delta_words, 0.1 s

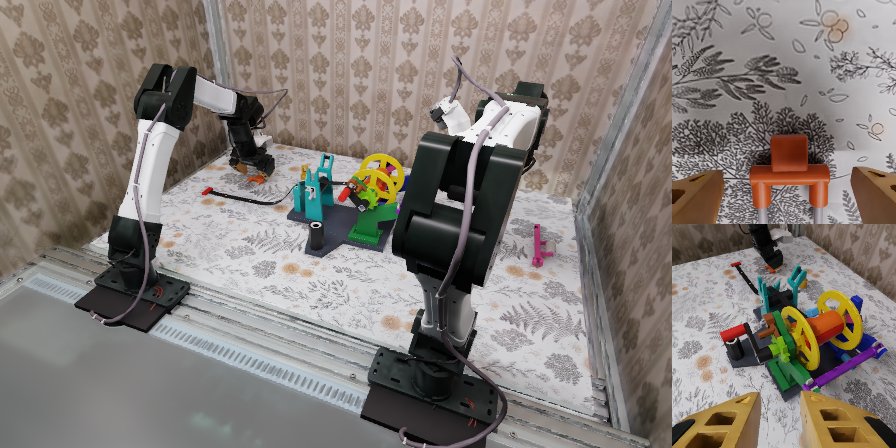R 162 327 659, -58 45 68, 76 -1 65, 21. L -246 571 1077, 11 96 27, 93 0 -38, 71. Camera 598, 0 58 82, 100 0 0

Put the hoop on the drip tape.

R right 0 tipaway 0 open 1 L down 15 near 6 tipnear 1 open 1
